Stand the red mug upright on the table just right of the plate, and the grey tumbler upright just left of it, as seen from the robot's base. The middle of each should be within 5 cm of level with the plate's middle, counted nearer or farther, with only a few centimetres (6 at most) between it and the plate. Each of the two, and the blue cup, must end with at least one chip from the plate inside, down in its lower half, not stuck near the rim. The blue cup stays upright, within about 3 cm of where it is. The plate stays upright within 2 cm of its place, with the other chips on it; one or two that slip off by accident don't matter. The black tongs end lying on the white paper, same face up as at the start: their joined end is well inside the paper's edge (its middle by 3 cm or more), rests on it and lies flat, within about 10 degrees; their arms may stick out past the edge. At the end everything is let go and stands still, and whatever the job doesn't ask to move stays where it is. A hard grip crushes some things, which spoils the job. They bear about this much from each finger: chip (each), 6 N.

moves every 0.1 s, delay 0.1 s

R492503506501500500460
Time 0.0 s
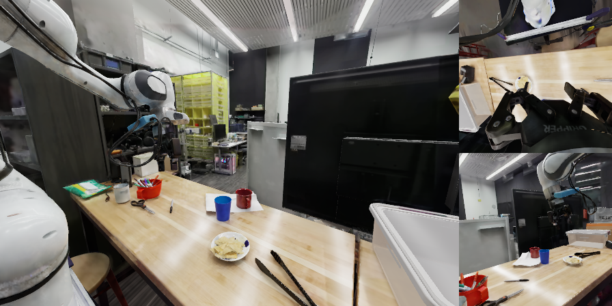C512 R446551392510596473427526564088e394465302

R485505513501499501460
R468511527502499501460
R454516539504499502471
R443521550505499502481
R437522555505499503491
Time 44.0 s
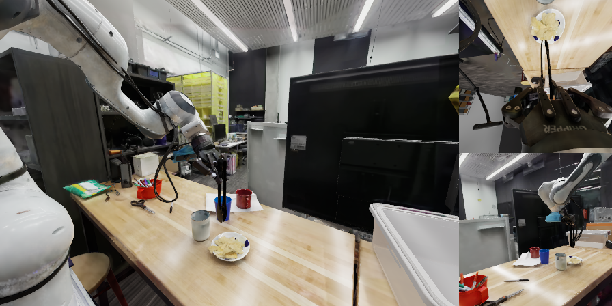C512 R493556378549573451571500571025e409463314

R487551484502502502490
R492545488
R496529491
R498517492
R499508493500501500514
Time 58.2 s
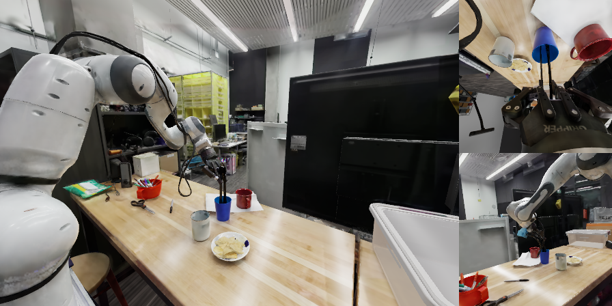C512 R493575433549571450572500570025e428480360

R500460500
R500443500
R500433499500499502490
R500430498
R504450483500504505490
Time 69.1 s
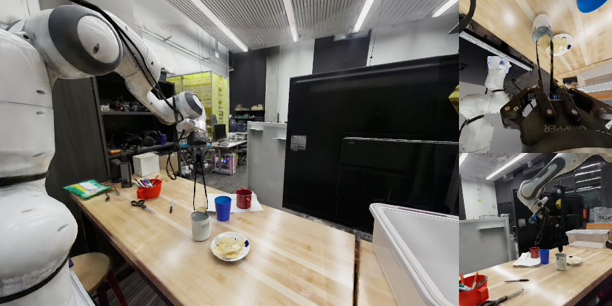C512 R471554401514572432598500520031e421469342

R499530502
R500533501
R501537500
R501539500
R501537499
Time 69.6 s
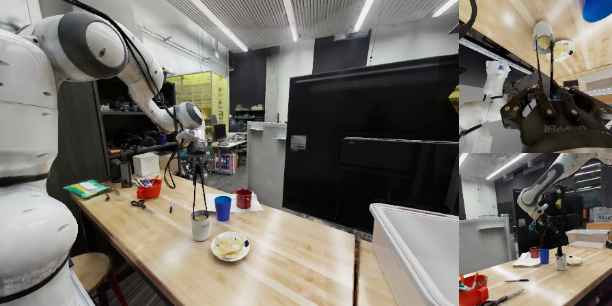C512 R471566401514572432598500520031e422470345

R501533499
R501522500
R502512500
R502504501
R502501501
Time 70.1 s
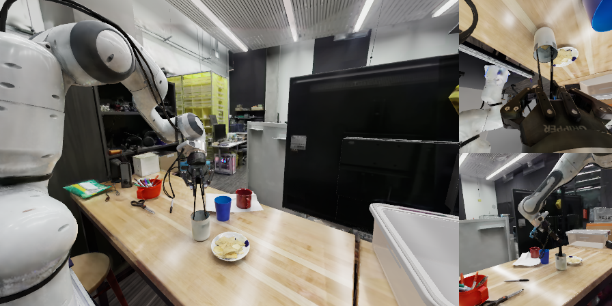C512 R471574400514572432598500520031e424471347

R502501501
R502501501
R502501501
R502501501
R502501501
R502501501
R502500501
R502500501
R501499502
R501499502
R501499502
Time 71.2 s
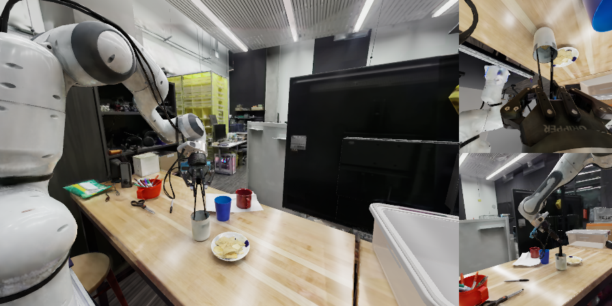C512 R471575401513572432598500519031e424471348

hold
hold
hold
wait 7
R500499499500500500514
R500498499500500500505
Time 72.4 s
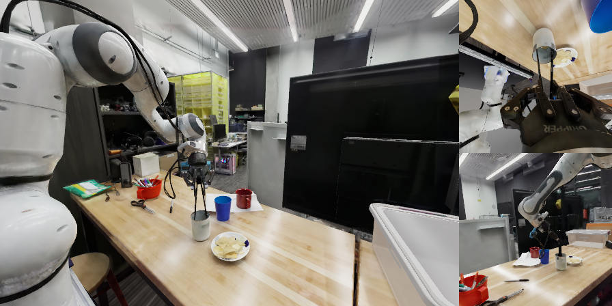C512 R471575401514572432598500520031e424472348

R500498499500500500469
R499498499500500500463
R499498499500500500466
R499497499500500500474
R499497499500500500474
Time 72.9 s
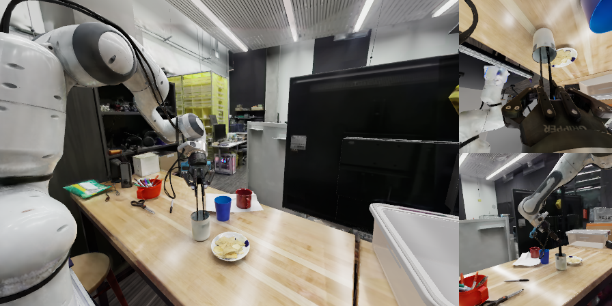C512 R471575401514572432598500520026e424472348

R499497499500500500474
R499498499
R499498499
R499498499
hold
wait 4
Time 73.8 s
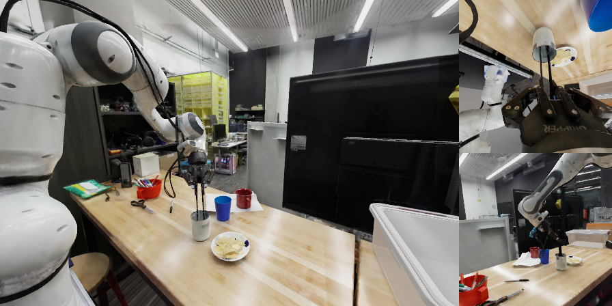C512 R471574401514572432598500520026e424471347

hold
R500492499
R500482499
R500461500
R500443501
R501433504502497502490
R501430506503494503490
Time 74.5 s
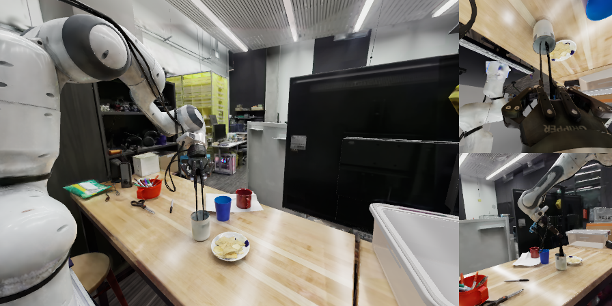C512 R471560400514571431598499519026e422469344

R503449513505484508490
R504468519508475512490
R506489524510465516490
R509503529512458518490
R510512529513454519490
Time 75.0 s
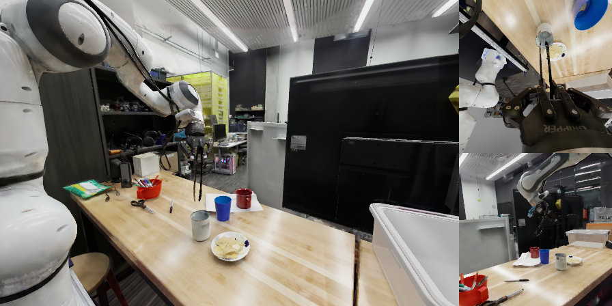C512 R472546407521581445587511549026e417466335

R509516527514453520490
R508517526514453521490
R507517525514453522490
R505517526513453523490
R504517527511453523490
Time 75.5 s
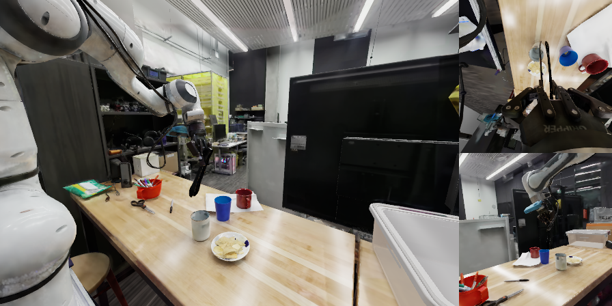C512 R476551418524593472539517591026e415464329

R504518528509453523490
R505519530506453523490
R506521532503452522490
R508522535501452521490
R510523540497452520490
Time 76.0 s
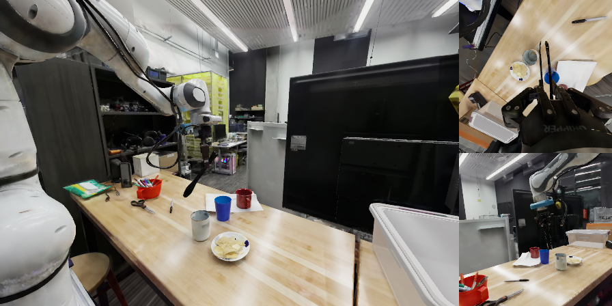C512 R476555425508599487473515595026e418465331

R512523542495452519490
R512524542491452518490
R512524541488452517490
R511524542486452515490
R512524542485452513490
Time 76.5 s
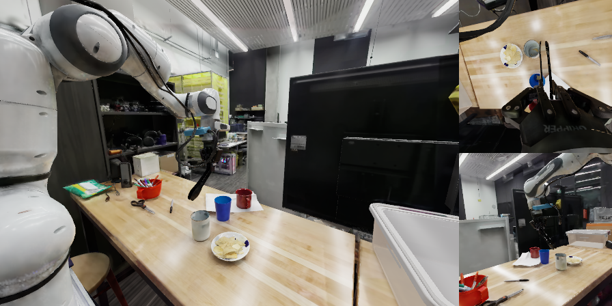C512 R478562436498597478419512558026e426472346

R515524541484451509490
R517524540484450507490
R514519532488465504490
R510513523493481502490
R509507515496492501490
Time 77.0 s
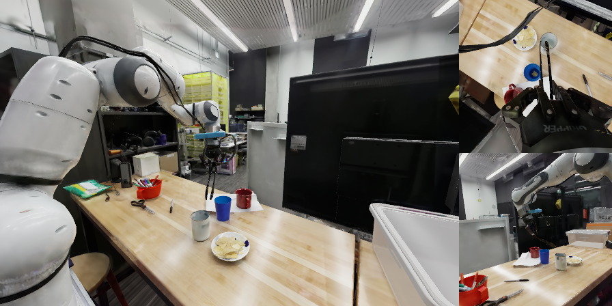C512 R480570446505593463401509507026e432482362

R508502509498497500490
R507500506
R506501505
R505503504
R503504504
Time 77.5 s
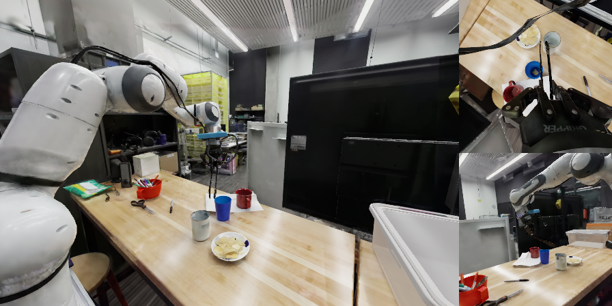C512 R482569447506592462400508505026e433485365

R502504502
R500502501
hold
R499498499
R500498499
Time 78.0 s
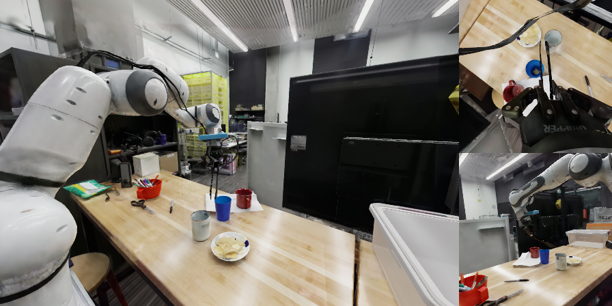C512 R482570448506592461400508504026e434487366

R500498499
hold
hold
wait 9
R502507507496484501490
R504513516492469501490
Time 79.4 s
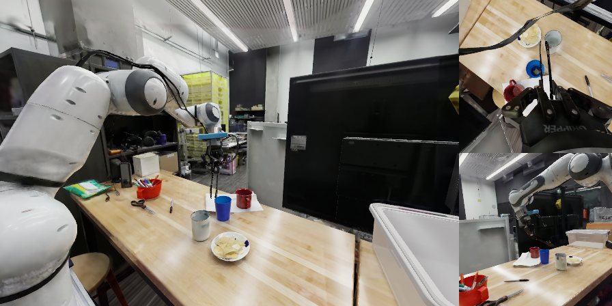C512 R483570448507592461400509502025e433487367

R506520525489457500490
R506525533488452500490
R509528538489450499490
R512529541491449498490
R513528541493448496490
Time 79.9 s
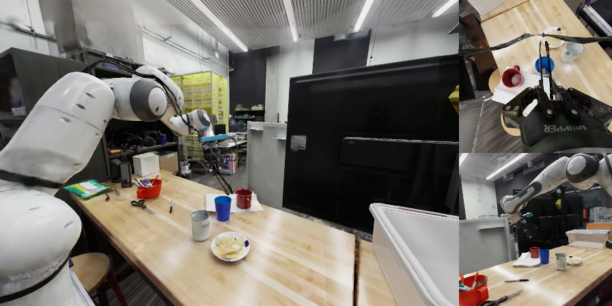C512 R485575456534585459417507445025e430490371

R512528538494447495490
R509527535494447495490
R506526531494447495490
R504523528494447494490
R502521526495446494490
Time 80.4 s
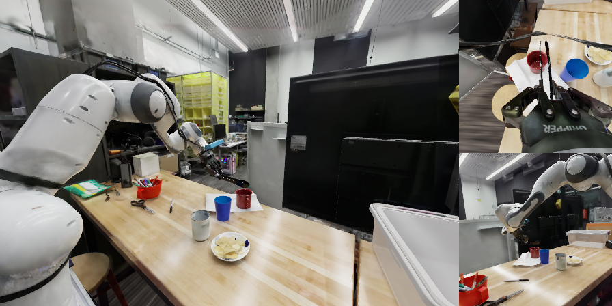C512 R490585471562577484469505405025e429491372

R501524522495451495490
R501527518495455497490
R498537510496469499490
R496545504498481501490
R494552502500490502490
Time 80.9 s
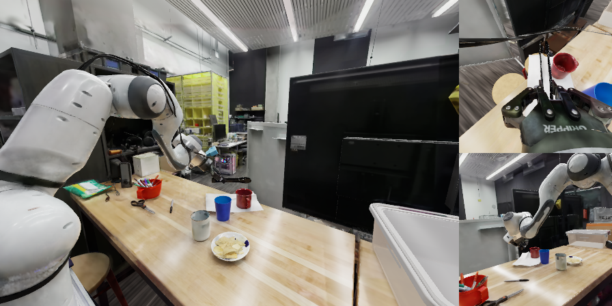C512 R493594478569572512518499402025e431489370

R493557504501494503490
R494553506502497503490
R494546507503498503490
R495534509504499503490
R495524511504499503490
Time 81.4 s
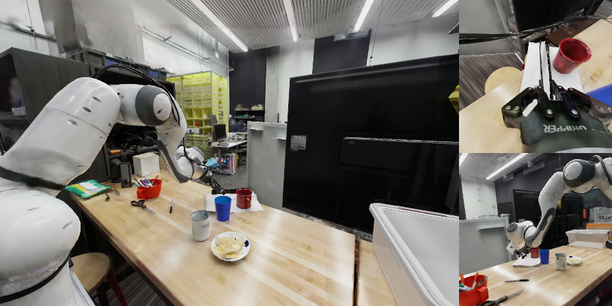C512 R492610476568572513523496403025e433494374

R496519512504500503490
R496517512504500502490
R495515511504500502490
R495513510504499502490
R495512510504500503530
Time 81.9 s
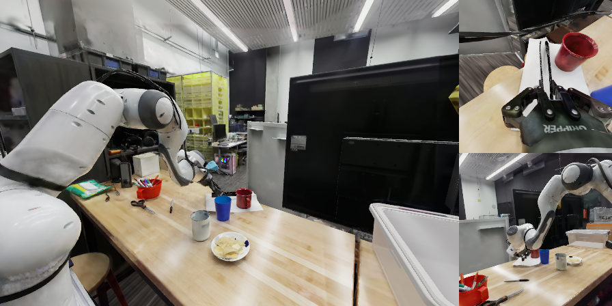C512 R492612477568572513523496403025e434496375

R495512509504500503530
R495512509504500503530
R495511509504500503522
R497510508503500502512
R499507506
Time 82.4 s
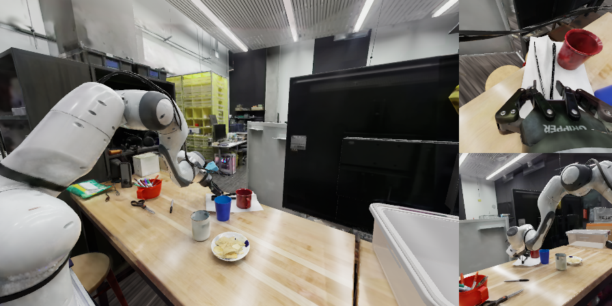C512 R491614478567573514523498403056e434497376

R500503504
hold
hold
R500498499
R500499498
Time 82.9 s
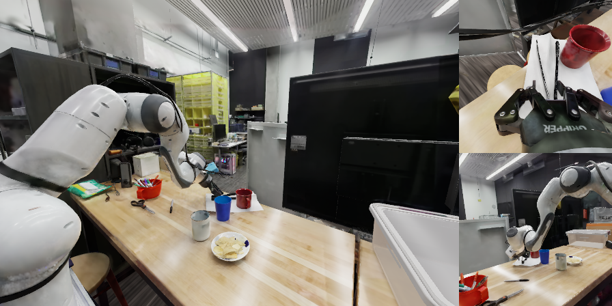C512 R491616479567573515523499403056e434498377

R500499498
R499499498
R499499498
R499499498
R499499498
R499499498
R499499498
R499499498
R499499498
R499499498
R499499498
R499499498
R499499498
R500499499
R500499499
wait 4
R499490500
R498480500
R495456498
R492437496
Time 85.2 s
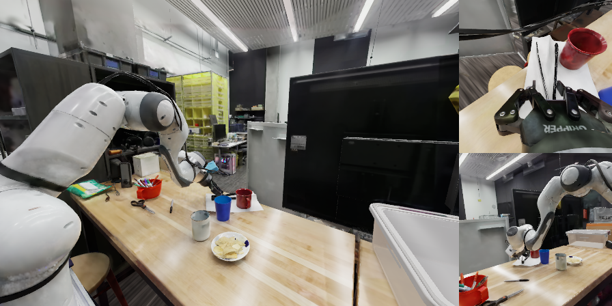C512 R491611480567572517523501403056e433495374

R492425492500504502500
R493421488500509504500
R499443484503519507490
R504466482505528510490
R509491483508534512492
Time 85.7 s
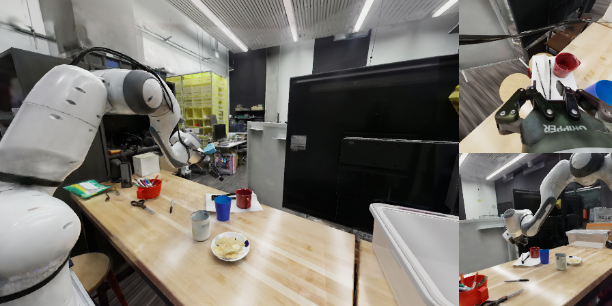C512 R490584478567573512508509401045e430486367

R512504488510538513500
R514511493512540513500
R514513498512541513500
R514515501513542513500
R514516502513542514500
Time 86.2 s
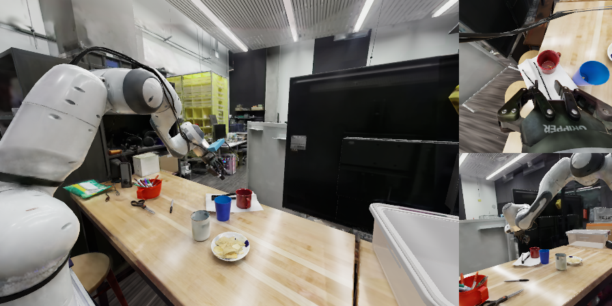C512 R495583472558581494459523412045e431487367

R514516502513542514500
R515516502513542514500
R514515502513541514500
R513515503513541514500
R512515503513541514500
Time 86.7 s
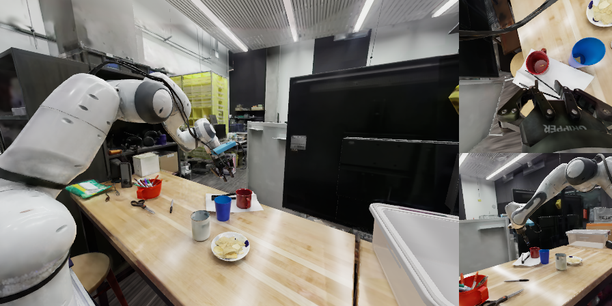C512 R501586469540590485418528450045e437492370

R512514503513541514500
R511514502513541514500
R511513502513541514500
R510513502513541515500
R510512502513540515500
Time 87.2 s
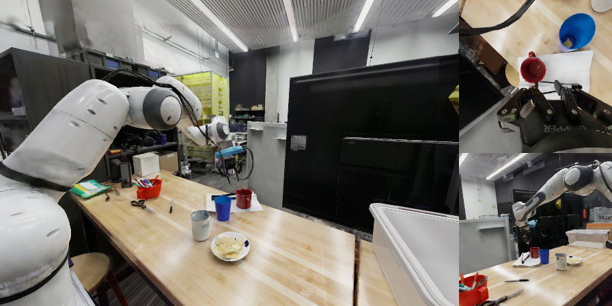C512 R507589467520597487402521503045e443496370

R510512502513539514500
R510511503513538514500
R507510506512531511500
R505510507510524509500
R501509508507514507500
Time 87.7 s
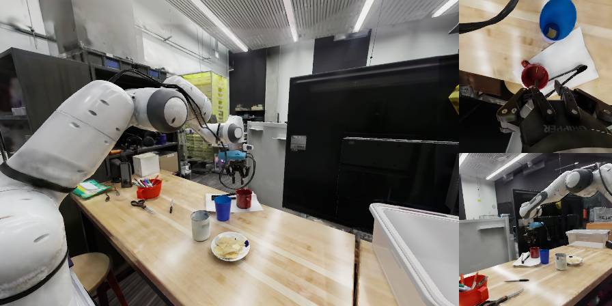C512 R512590465504600496412506548045e448497368

R497508507504508505500
R495507508503504504500
R494507508503502504500
R494507507502501504500
R495507507502500504500
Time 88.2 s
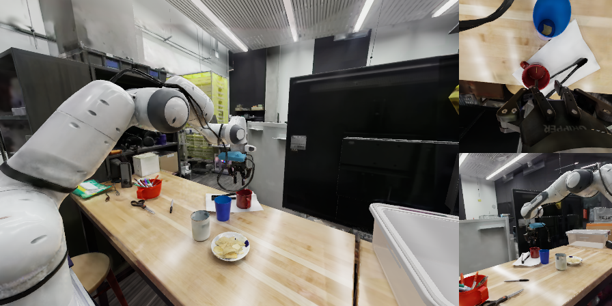C512 R512591465502600499416503554045e449497367

R496506506502500503500
R499504505
R500502504
R501500502
R502499502
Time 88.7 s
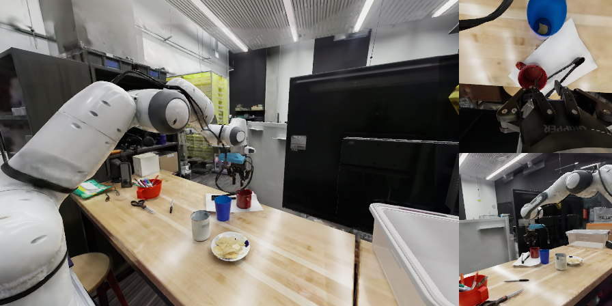C512 R511593466500600500417500555045e449498368

R502498502
R501499501
hold
hold
hold
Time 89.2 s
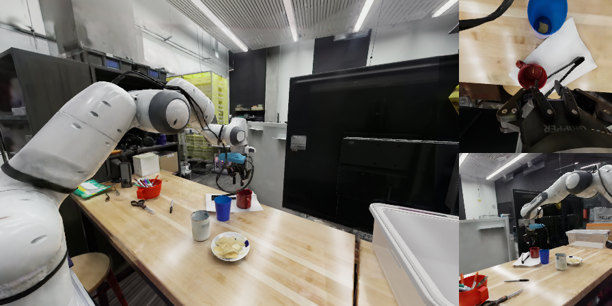C512 R511592467500600501416500554045e449498368

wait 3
R500509500
R500519499
R500538500
R500553500
R500553499
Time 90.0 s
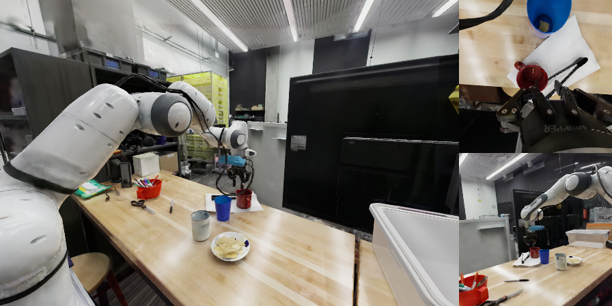C512 R511600467499600500416499554045e450501369

R500547498
R501528498499499499460
R501512498499499498460
R502501498500499498460
R503496499500500498467
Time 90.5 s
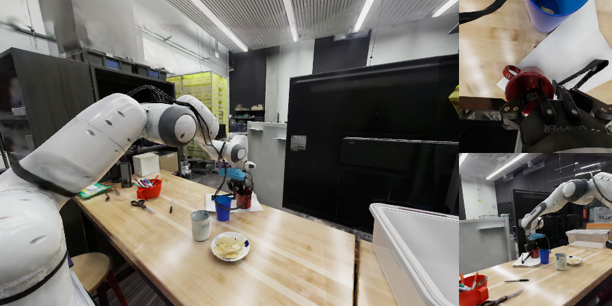C512 R510613467497600500416498554023e452506371

R503496498500500498477
R502497498500500498487
R501498498500500498492
R501498497499499498493
R501498497499499498493
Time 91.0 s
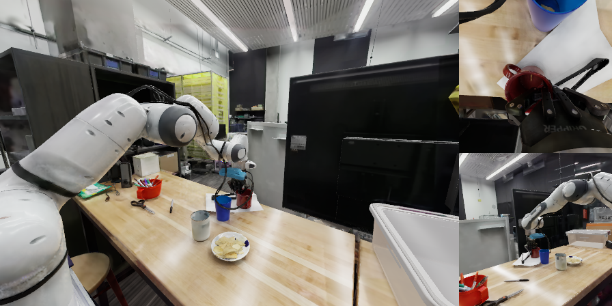C512 R511612467498600501416498554007e452506371

R500499497
R499499497
R499500497
R499500497
R499494498
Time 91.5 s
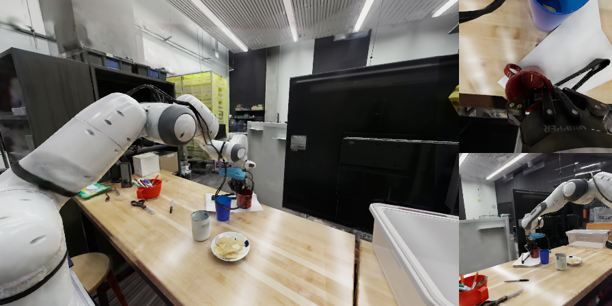C512 R511612467499600500415499553007e452505371

R500488498
R500483498
R500479498
R499483498
R498489497
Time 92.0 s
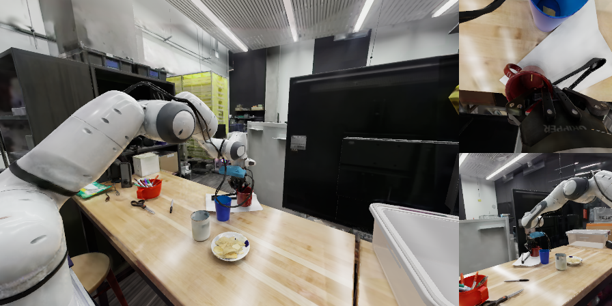C512 R512608467501600502415500553007e451504370

R497494496
R497497496
R498497496
R498496497
R499496498
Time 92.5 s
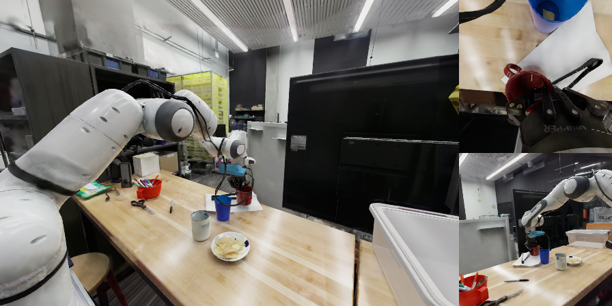C512 R511607467500600501415500553007e451503370

R499497500
R500498501
R501499502
R501500502
R501500503
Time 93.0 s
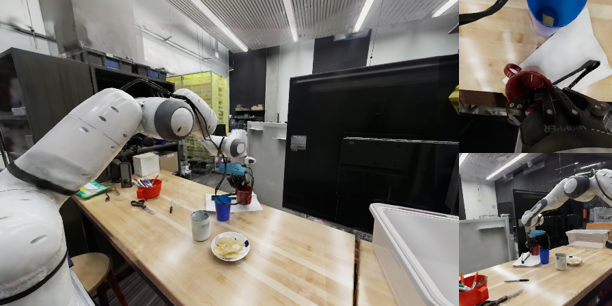C512 R511606466500600499415500553007e451502370

R501501503
R500502502
R500502502
R500503502
R500503502
R500502502
R500502502
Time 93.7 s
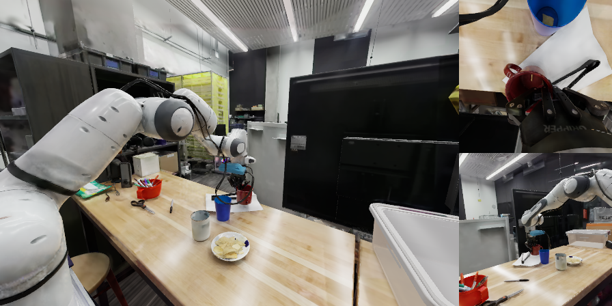C512 R511606466500600499415500553007e451502370

R500501502
hold
hold
hold
hold
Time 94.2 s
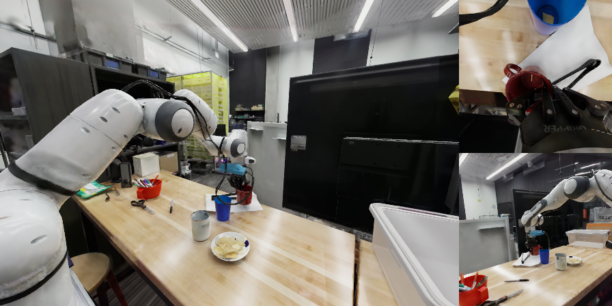C512 R511606467500600500415500553007e451502370

hold
R499491500
R499482500
R501472487
R501464473
R503469447
R503478424
R503488406
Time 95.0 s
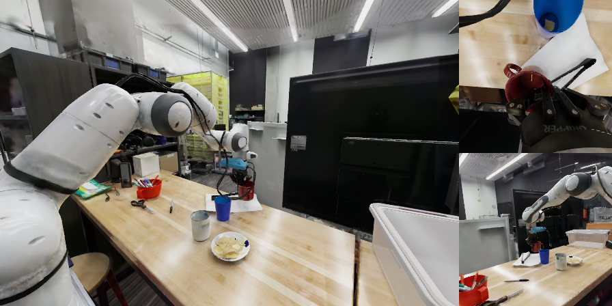C512 R514598460500600499417501555007e450496365

R502494399
R499497397
R496497398502497500493
R494496399503497500493
R494495401503497499493
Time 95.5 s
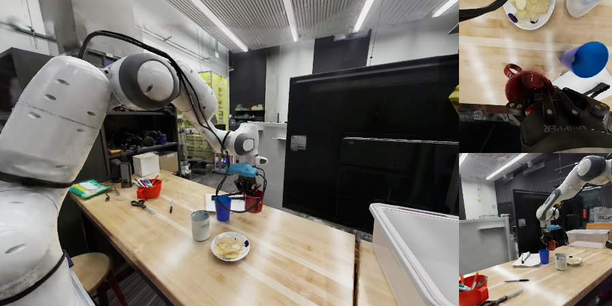C512 R520598426498600498417500556007e447482349

R495494402503497499493
R495494403503497498493
R495495404503497498493
R496495405503497498493
R495498411503497498493
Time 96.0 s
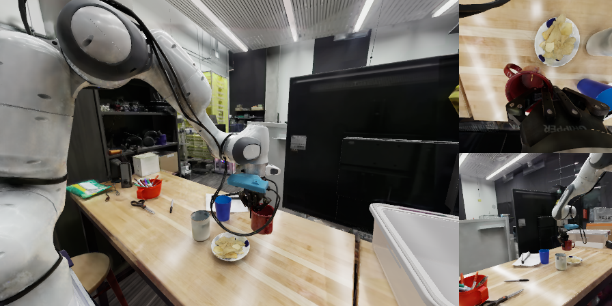C512 R523597392498600498417500556007e440473336

R495500418503497498493
R493515441503497498493
R491529461503497498493
R490537481503496498493
R491539491503496498493
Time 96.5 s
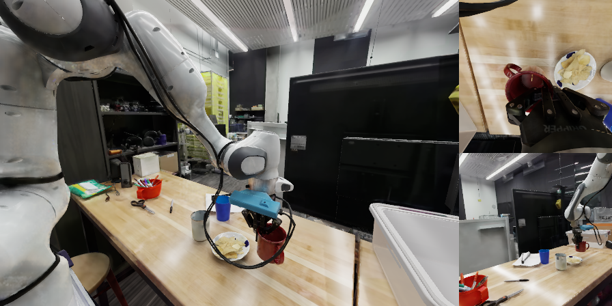C512 R523603371498600498417499556007e438470329

R494532496502497498493
R497524497502497498493
R498513497502497498493
R498506498502497498493
R498501498502497498529
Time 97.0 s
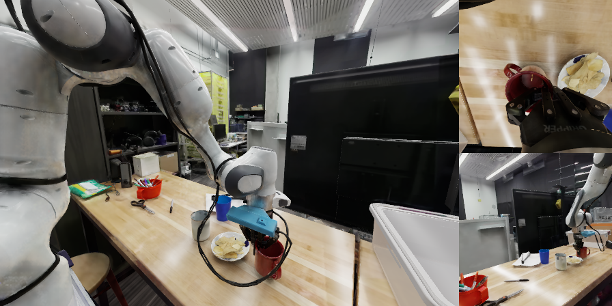C512 R522612370498600498417499556007e442472331

R498500498502497498529
R498499498502497498528
R498500497502497498519
R496500497502498499510
R495500496
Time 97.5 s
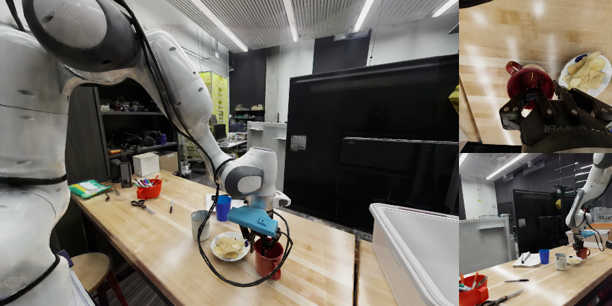C512 R523612371499600499416500554036e442472331

R495499496
R497498497
R498498498
hold
hold
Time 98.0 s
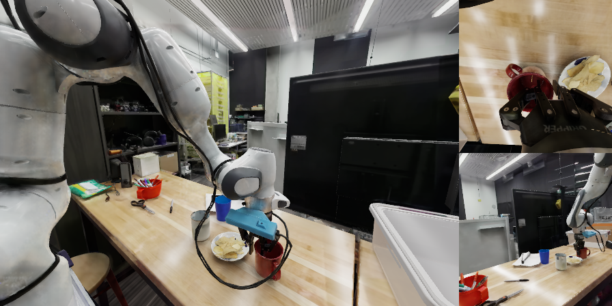C512 R522612369500600500416500554036e441471331

hold
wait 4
R501491501
R501482501
R500458501
R499438500
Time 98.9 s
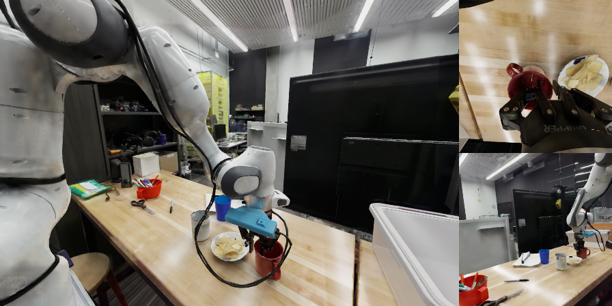C512 R522609370501600501416500554036e437470329

R491422490
R483415480
R471423465
R462435454
R462454455
